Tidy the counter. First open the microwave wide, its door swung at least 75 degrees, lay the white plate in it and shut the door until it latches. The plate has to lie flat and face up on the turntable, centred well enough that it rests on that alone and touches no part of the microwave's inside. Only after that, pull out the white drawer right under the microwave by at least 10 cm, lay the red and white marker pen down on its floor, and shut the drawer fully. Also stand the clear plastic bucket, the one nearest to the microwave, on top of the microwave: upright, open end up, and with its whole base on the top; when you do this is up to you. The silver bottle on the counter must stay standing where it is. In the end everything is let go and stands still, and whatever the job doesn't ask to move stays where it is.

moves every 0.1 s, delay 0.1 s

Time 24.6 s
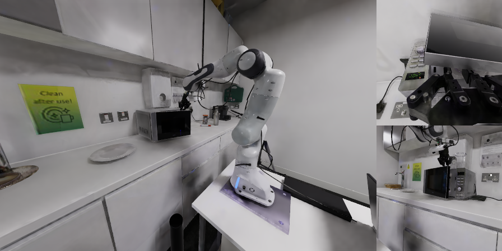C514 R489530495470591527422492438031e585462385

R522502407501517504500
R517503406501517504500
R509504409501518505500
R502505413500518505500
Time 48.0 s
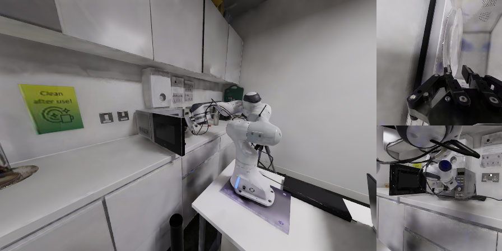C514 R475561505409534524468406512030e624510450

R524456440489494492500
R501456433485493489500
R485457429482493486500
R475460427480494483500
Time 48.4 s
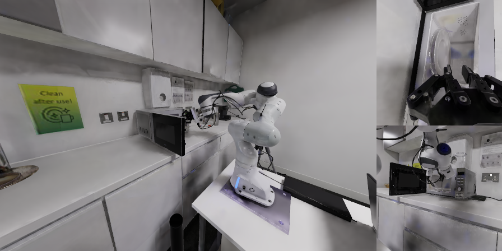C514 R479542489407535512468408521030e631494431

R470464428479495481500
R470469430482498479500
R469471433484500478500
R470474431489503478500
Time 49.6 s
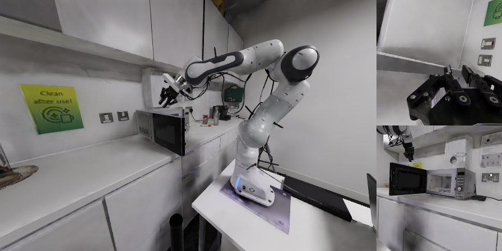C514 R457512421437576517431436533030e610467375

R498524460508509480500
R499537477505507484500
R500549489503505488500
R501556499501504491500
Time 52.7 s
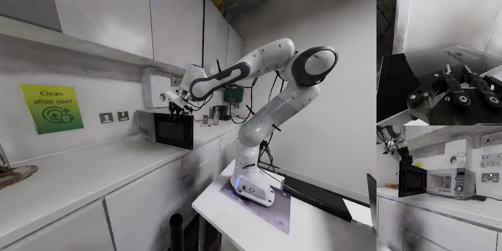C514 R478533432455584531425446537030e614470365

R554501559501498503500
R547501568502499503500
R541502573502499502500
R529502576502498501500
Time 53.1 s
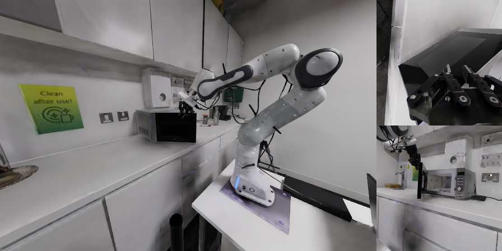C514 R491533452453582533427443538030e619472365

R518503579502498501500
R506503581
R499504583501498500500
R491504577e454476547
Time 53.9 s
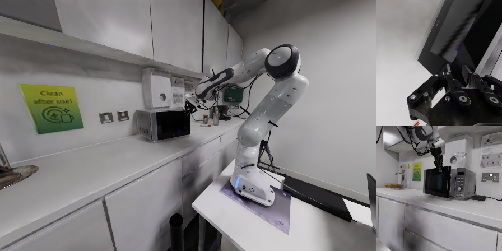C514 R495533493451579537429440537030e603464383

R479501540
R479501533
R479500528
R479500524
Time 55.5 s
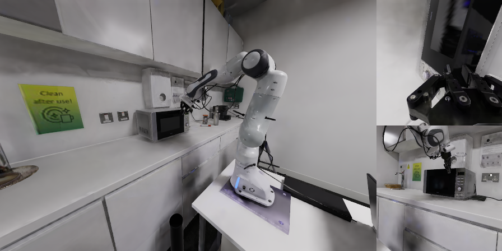C514 R486534507451579536430439537030e589462394

R486501512
R485501513
R484501514
R484501514
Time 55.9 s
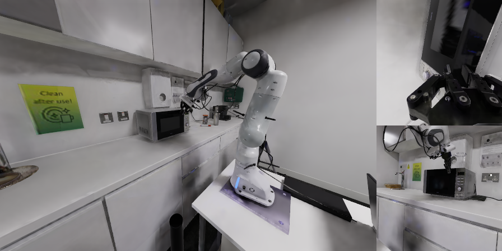C514 R486534507451579536429440537030e589462394

R484501514
R484501514
R484501514
R484501514
R484501514
R484501514
R484501514
R493501508501498500540
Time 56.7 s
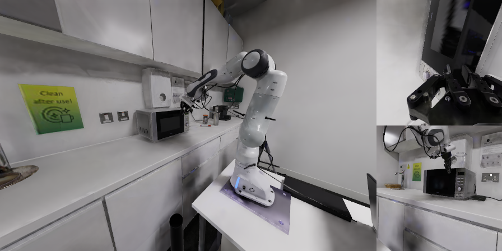C514 R486534507451579536429440537030e589462394

R502502502501498500540
R522503491502499500540
R539502481503499501540
R560507479504499505535
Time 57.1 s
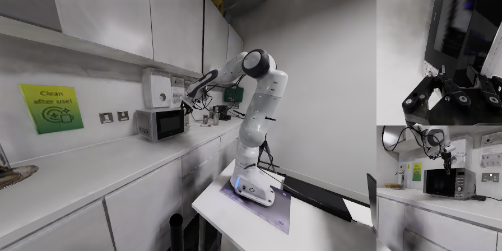C514 R490535507452580536429440536059e593462393

R575515473502499508526
R583526478503498512517
R585534483503498515509
R582539487503497517500
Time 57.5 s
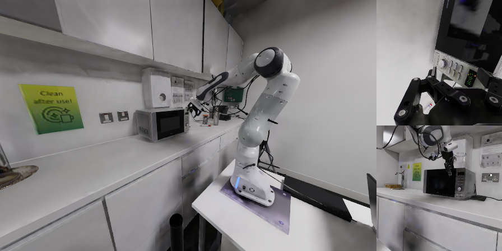C514 R517542508447573543436433536085e610466387

R576541488503496519500
R569540489502495520500
R565538490502495522500
R561538491502495523500
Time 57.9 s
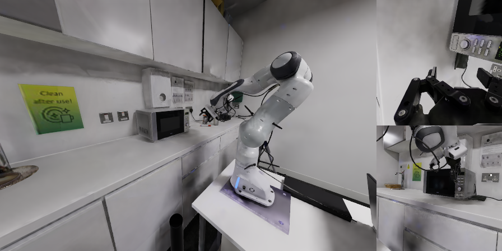C514 R541553510440566546445425536085e628475385

R558538493503495523500
R553542494505495523500
R549545495505495522500
R542552495506496520500e556580490
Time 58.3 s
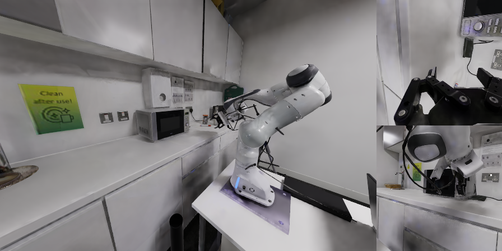C514 R566567512432554549458416535085e647492382

R539556497507497518500e547580491
R533563499509500514500
R529569501509502512500
R521571501510503509500
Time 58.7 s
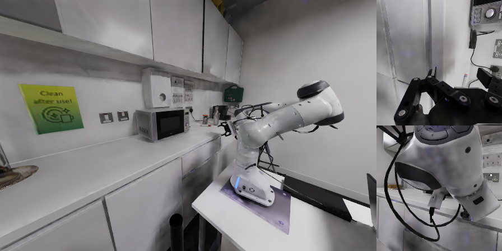C514 R583585511428544555469410531085e659510378

R515572503510504507500
R506564505510504506500
R501557506509504505500
R488543513507502505500
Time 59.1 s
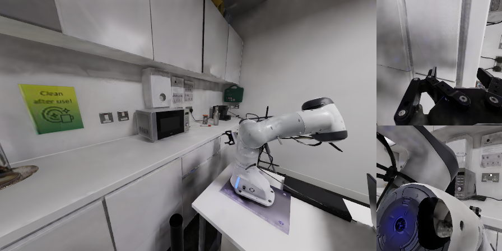C514 R592605511432537563474407527085e664528376

R478533518506501504500
R472522519504499503500
R469516516503498502500
R474513510502497501500
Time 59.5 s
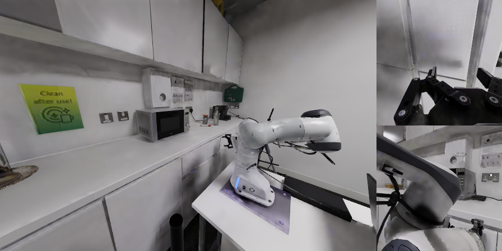C514 R589610517433533567477406524085e666540379

R479512503501497501500
R484511499501497501500
R486511496501497501500
R485511496501497501500
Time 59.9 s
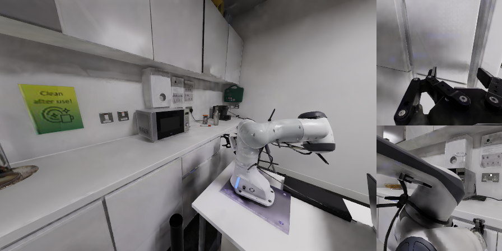C514 R589610518433533567477406523085e666542382

R485510495501497501500
R485509496501497501500
R488506497
R493503499
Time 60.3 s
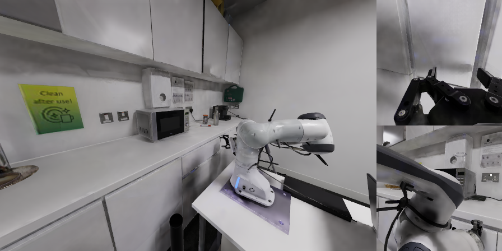C514 R585613517431532565477405522085e666544383

hold
R502500501
R503500500
R502500500
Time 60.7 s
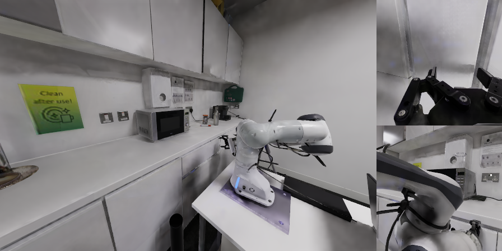C514 R584613517431531565477405522085e666545383

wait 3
R498500501
R496500503
R495500504
R494500506
R493501508
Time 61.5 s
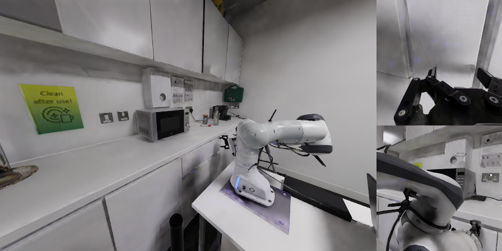C514 R583613517431532565477405521085e666545384

R494500509
R494500510
R494499511
R495498511
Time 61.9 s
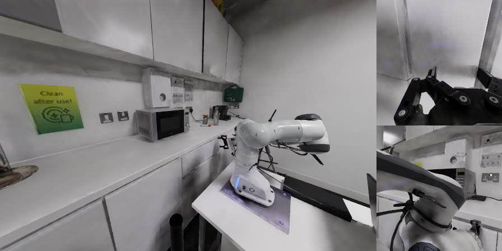C514 R581614519430533564475405521085e666545387

R494498511
R494497512
R494498511
R494498511
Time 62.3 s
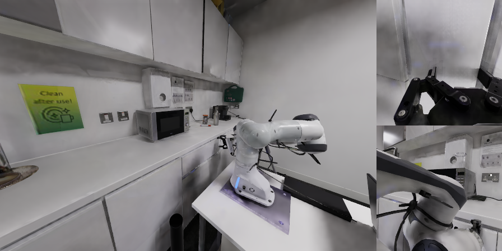C514 R580614520430532564475405521086e666546390

R494498511499502502500
R494499511499502502500
R495499511499502502500
R495499511499503502500
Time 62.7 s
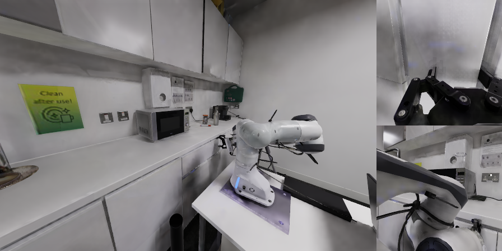C514 R578614522430532564475405520086e666547391

R494499511499503502500
R500500500500500500500
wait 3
R500505502499501501500
R501510504498503501500
R503517502496503500500
R505524500495503498500
R511525494495503498500
R518525488495503498500
R528525478495503498500
R539525468495503498500
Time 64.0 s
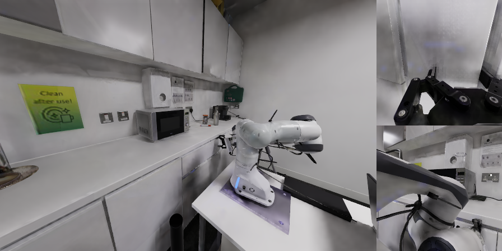C514 R578614522430532564476405520086e666547389

R554525454495503498500
R566525443495503497500
R575525434495503496500
R580525430495503495500
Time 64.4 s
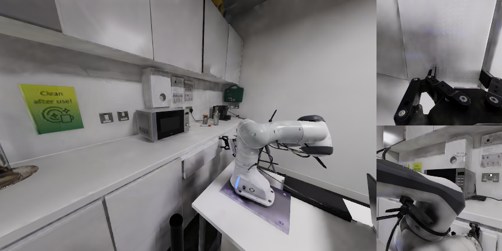C514 R590614511428529564478404519086e665544374

R580525430494503494500
R578525432493503494500
R570525440493503494500
R562525447493503493500
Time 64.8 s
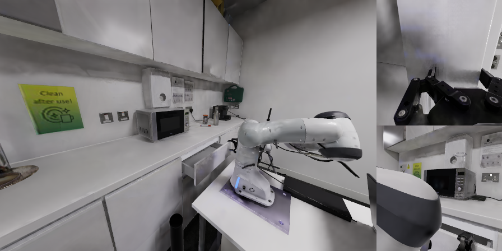C514 R605614496429528564479404519086e660537357

R549525460493503493500
R538525470493502494500
R527524480494502494500
R521524486494501494500
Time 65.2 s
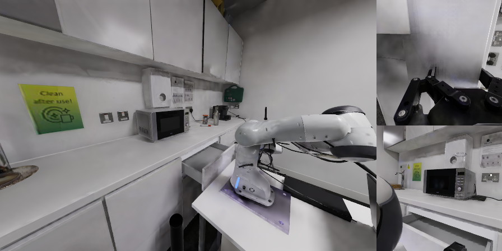C514 R614615488430529565479404519086e656532349

R518524489494501494500
R517524490494501494500
R517524490494501494500
R517524490494501494500
R517524490494501494500
R517524490494501494500
R515514492495501495500
R513504494496501496500
R512490498495500497500
R512476501495499498500
R520461508490495498500
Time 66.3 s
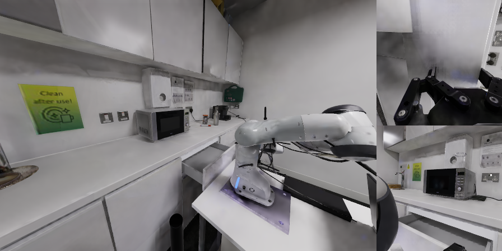C514 R616613489430531565477405520086e656529349

R525451513486490498500
R526451520481489497500
R524454527478488495500
R508460542474491494500
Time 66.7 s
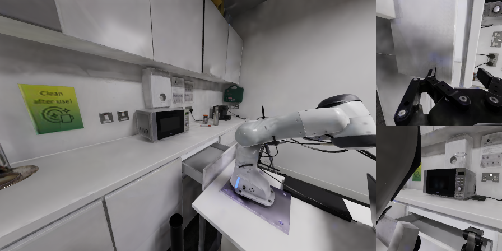C514 R624597495425539553472408529086e655516359

R495464554472494493500
R479469566471499492500
R469473572471503491500
R463476574472507490500
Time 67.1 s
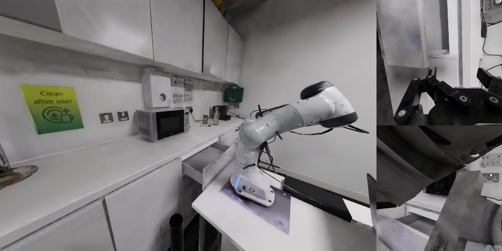C514 R618588514426555539467420549086e653502381

R463478575473510488500
R464479576474513487500
R466480576475514487500
R467479578477515486500
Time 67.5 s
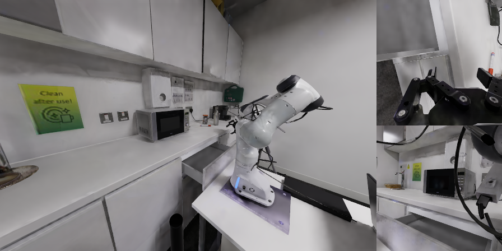C514 R606583533434569530464436568086e645492404

R467476579478516486500
R466474579479516486500
R465473578480517486500
R463473578482518486500
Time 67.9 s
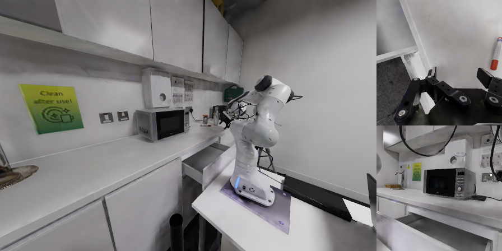C514 R594579555448582523468456584086e629488426

R460474578484519487500
R455476576487521486500
R449480577489523487500
R446487570491524487500
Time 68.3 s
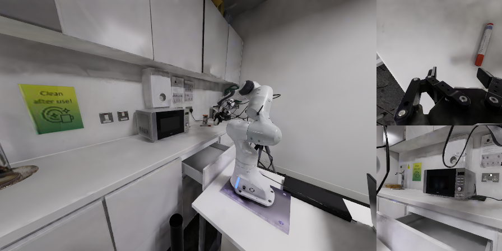C514 R582572575467593518478474594086e612493444

R445492563493524488500
R451497550495521491500
R457499539497519493500
R470499528499515496500
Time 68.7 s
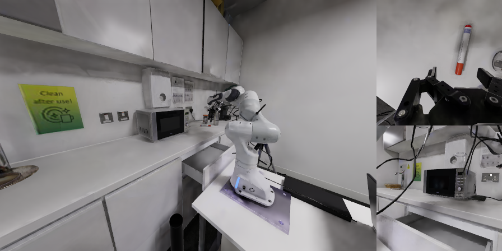C514 R567571588484597517494482598086e596503457

R479497520500512498500
R488494514500508500500e487525512
R493492510500505502500e493518508
R492491507501503503500
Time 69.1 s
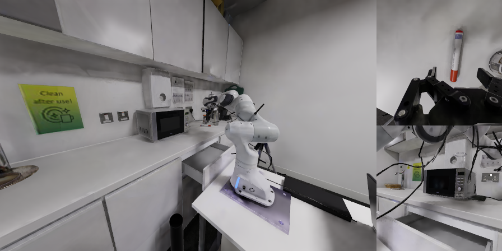C514 R564573592491598517500483599086e589510462

R491491506501503504500
R489491504501502504500
R488491503500502504500
R489493502500501503500
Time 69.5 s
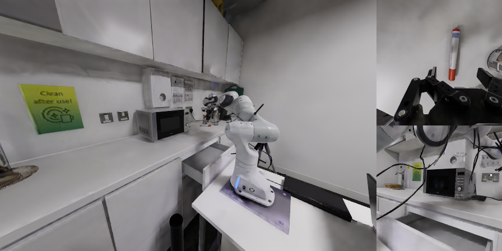C514 R564572593489598518502483598086e589512462

R492496501
R495499501
R498500500
hold
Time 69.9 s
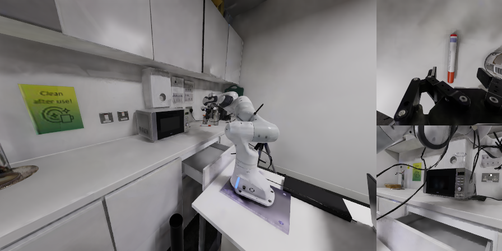C514 R562571593488598518503482598086e588513463

hold
hold
hold
R500510501500500500460
R500519502500500499460
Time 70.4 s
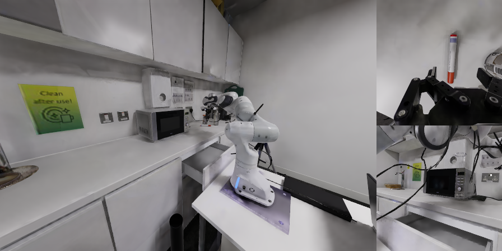C514 R562571593487598518503483598083e588514463

R500532505500500499460
R500541508501501499463
R500537510502501499473
R501531509502501499482
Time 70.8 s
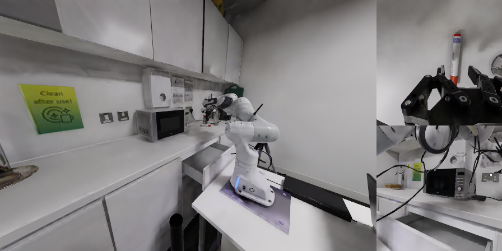C514 R561580594487598516504484599046e588517464

R501521508502500499491
R501513507
R502509508503500499500
R502508508503500498500
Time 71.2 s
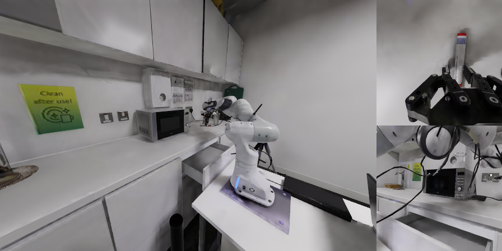C514 R561586594486598515504485599037e588520465

R502506507503500498500
R502504507503500498500
R502502507503500498500e502504501
R503501506503501498500e502504501
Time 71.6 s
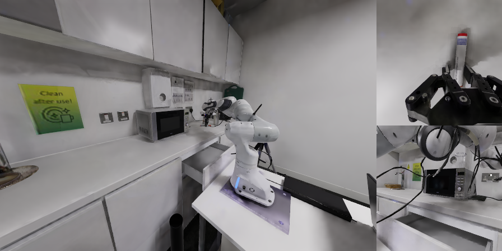C514 R561587595488598516503484599037e588521465

R502501505
R501501504
R501501503
R501501502
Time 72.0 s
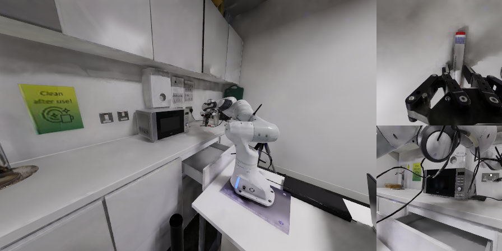C514 R561587596489598518504483598037e588521466

hold
hold
R499501499
R499501498
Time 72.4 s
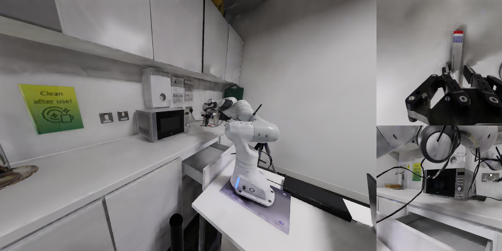C514 R561587597488598519504482598037e589521466

R499501498
R499501498
R499501498
R499501498
R499501498499499500464
R499501498499499500464
R500501498499499500466
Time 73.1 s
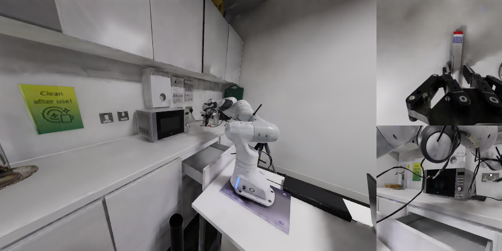C514 R561587597488598519504482598025e589521466

R501501499499500500476
R502501499499500500483
R502501499499500500483
R502501499499500500483
R502501499
R502501499
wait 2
R503491495
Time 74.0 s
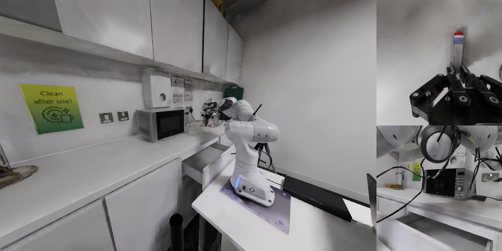C514 R561587596488598518504482598018e589521466

R504482492
R508465481500498499490
R511449471500497499490
R514444455500493497490
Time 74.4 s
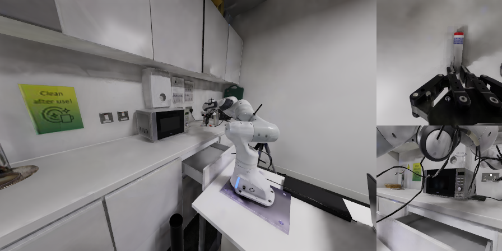C514 R564582594488598517503483598018e593514462

R518446441499490494490
R521464425497484491490
R524482413496480488490
R526497405495476488490
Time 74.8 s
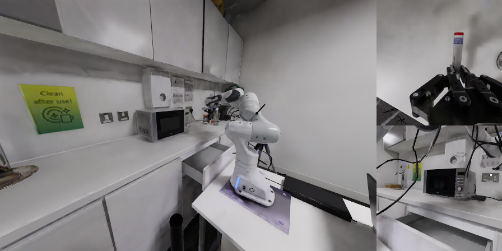C514 R570571577492599512488487598018e601498452

R528505401494474489490e525433432
R530508400493474491490e520440431
R531507401493473492490
R531507404494473494490
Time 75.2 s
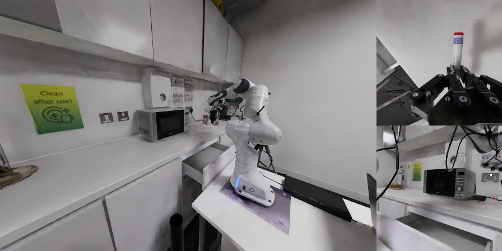C514 R577574554496600502466497594018e607484438

R530507405493473496490
R530507406494473498490
R531508407494474500490
R530511414495474501490e459462436
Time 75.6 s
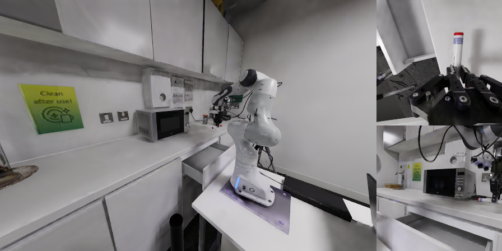C514 R585576525493599490439504579018e607472420

R529514423497476500490e446468444
R523515445499482499490
R520524452500482499490
R517532455500480500490
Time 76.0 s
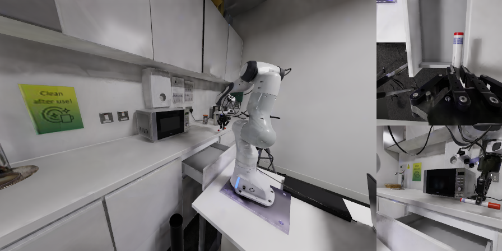C514 R590578509492599486426504567018e602466408

R512542459501476503490
R508550463501474505490
R501555473503473506490
R495558480504472506490
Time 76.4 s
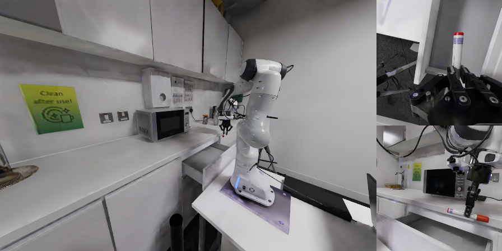C514 R593592495493598481411502546018e601466406

R490561487505473506490
R487562491505473505490
R485563494505474506490
R483564496505474507490
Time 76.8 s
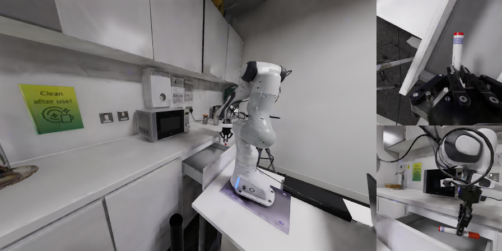C514 R592607491496598482403501524018e606468411

R483560498505476508490
R483556499504479508490
R486546502504484507490
R489537504504489506490
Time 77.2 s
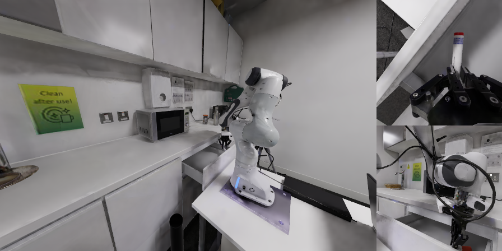C514 R589623488495598483400496503018e616475419

R493530507503493504490
R496526510503496503490
R498521512503498502490
R498518513504499501490
